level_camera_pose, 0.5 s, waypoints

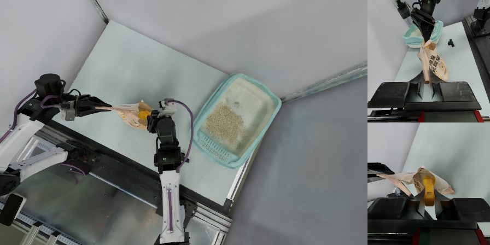R -135 669 101, -44 50 75, 83 53 13, 21. L -315 641 134, 97 14 -22, -26 38 -89, 12. Camera 907, 1 99 11, 100 -1 0
R466667275456550575583553513021 L421660284597514478474538411012

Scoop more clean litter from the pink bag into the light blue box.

R463670276458549576582556510000 L421661283597515479475536410000
